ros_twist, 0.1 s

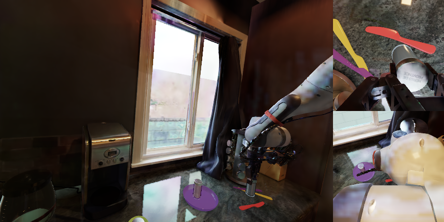R 373 -183 126, -3 0 -100, -11 99 0, 45. Camera 41 577 528, 86 -51 -10, -50 -86 8

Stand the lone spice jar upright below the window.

twist: {linear: {x: 0.114, y: 0.094, z: 0.006}, angular: {x: 0.00, y: 0.00, z: 0.00}}
gripper: {position: 0.005}
